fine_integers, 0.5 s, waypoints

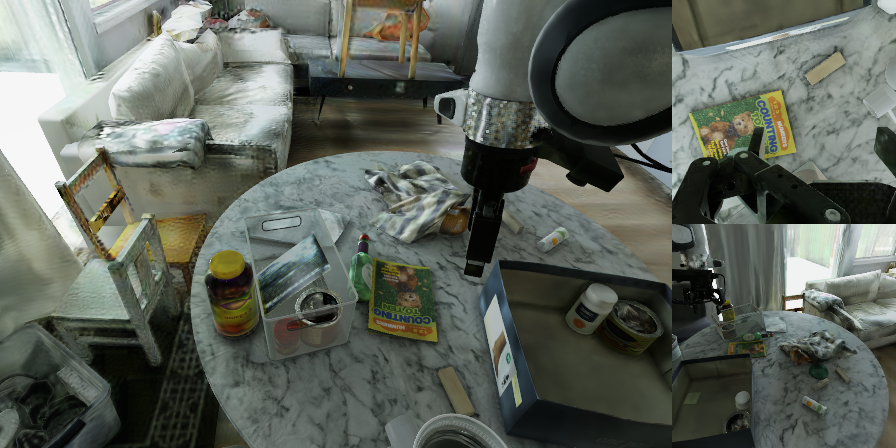R 531 78 257, -10 -6 -99, -53 85 0, 88. Camera 369 461 587, 60 -50 -63, -60 -80 6
53066,7791,25684,8289,-29103,455,8820

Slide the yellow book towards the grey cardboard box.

61182,9515,24202,11417,-28491,498,8820
